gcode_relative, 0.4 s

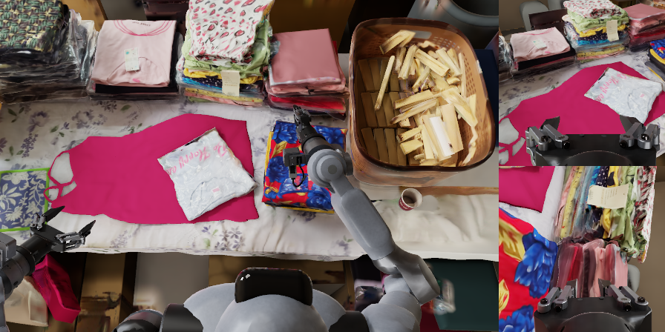R 658 -95 204, 86 20 -46, 44 16 89, 32. L 291 452 277, 75 -30 -58, -37 -93 0, 90. Camera -14 29 1248, 42 1 -91, 3 -100 1

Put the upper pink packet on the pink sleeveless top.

T1 G91 G1 X51.2 Y-40.7 Z21.8 A2.3 B0.8 C-4.0 S32.1
